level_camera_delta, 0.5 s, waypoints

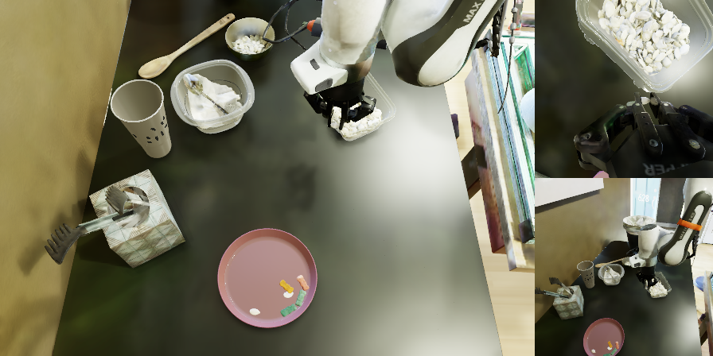R 136 718 487, 6 100 0, 94 -5 -33, 20. Camera 817, 0 89 45, 100 0 0

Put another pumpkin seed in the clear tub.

R530494568500497506480
